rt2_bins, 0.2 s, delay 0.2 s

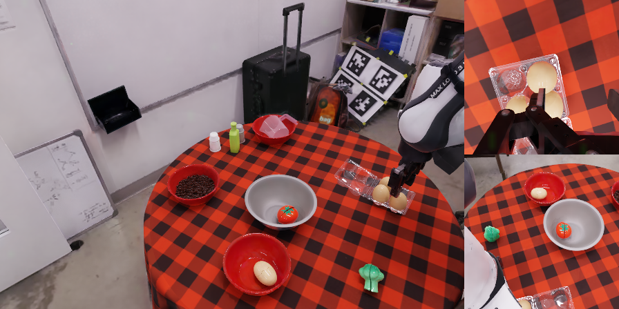R 438 -205 115, -2 1 -100, 11 99 1, 62. Camera 292 494 718, 59 -51 -62, -68 -73 -5

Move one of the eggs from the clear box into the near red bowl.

0 126 123 126 128 128 128 61
